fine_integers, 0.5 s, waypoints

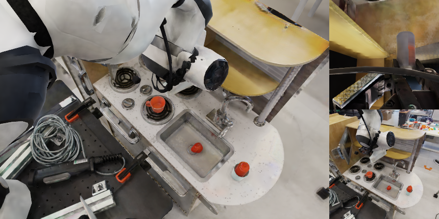R 595 102 299, 17 83 -54, -98 19 -2, 27. Camera 242 -355 897, 33 38 -87, 76 -65 0
59451,10248,29885,-14315,17245,7638,2674

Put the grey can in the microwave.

62861,12177,32838,-7481,20636,4050,0
